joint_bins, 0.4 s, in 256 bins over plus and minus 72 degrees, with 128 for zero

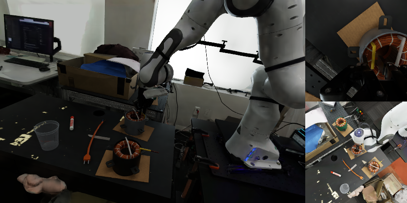R joints 3 29 -19 -129 20 156 11, 505 -171 119, -1 -1 -100, 71 70 -2, 27. Camera 406 577 572, 6 -90 -44, -98 -14 16

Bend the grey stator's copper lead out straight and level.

127 128 129 127 127 129 128 0
